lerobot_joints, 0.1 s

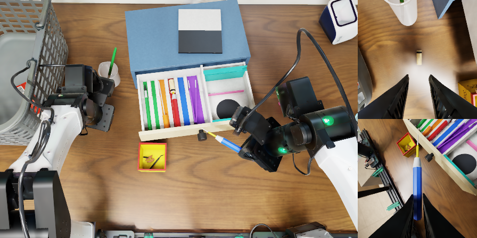R joints 14 74 64 -71 -29 -39, 204 -111 190, 1 49 -87, 84 -47 -25, 15. L joints 1 93 56 -37 4 16, 330 250 75, 27 -6 -96, -25 -97 -1, 38. Camera 33 39 898, 33 0 -94, 0 -100 0
{"right_j1.pos": 14.0, "right_j2.pos": 74.0, "right_j3.pos": 64.0, "right_j4.pos": -70.9, "right_j5.pos": -28.8, "right_j6.pos": -39.1, "right_grip.pos": 16, "left_j1.pos": 1.4, "left_j2.pos": 92.8, "left_j3.pos": 56.0, "left_j4.pos": -37.4, "left_j5.pos": 4.2, "left_j6.pos": 15.6, "left_grip.pos": 40}

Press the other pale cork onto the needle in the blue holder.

{"right_j1.pos": 13.8, "right_j2.pos": 74.6, "right_j3.pos": 64.1, "right_j4.pos": -70.7, "right_j5.pos": -28.7, "right_j6.pos": -38.9, "right_grip.pos": 0, "left_j1.pos": 1.4, "left_j2.pos": 93.5, "left_j3.pos": 57.8, "left_j4.pos": -37.4, "left_j5.pos": 5.0, "left_j6.pos": 14.4, "left_grip.pos": 41}
